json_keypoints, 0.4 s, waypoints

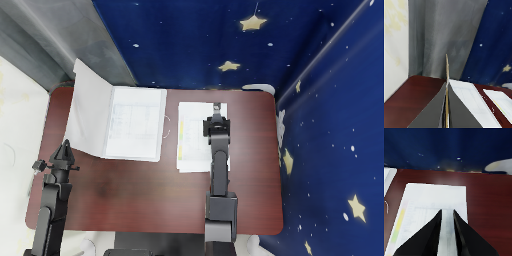R 540 -203 69, 68 3 -73, 6 -100 1, 23. L 395 314 204, 100 -6 7, -8 -97 24, 2. Camera 211 -120 1078, 27 1 -96, 3 -100 0
{"right": {"points": [458.8, -206.4, 157.2, 538.9, -181.2, 68.7, 541.5, -224.1, 69.3]}, "left": {"points": [275.9, 322.1, 196.2, 394.5, 303.6, 206.9, 396.3, 325.2, 201.5]}}

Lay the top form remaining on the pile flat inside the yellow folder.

{"right": {"points": [454.2, -202.9, 151.4, 533.2, -175.9, 62.4, 535.8, -220.3, 62.4]}, "left": {"points": [275.9, 322.0, 196.3, 394.6, 304.6, 206.7, 396.2, 323.9, 201.8]}}
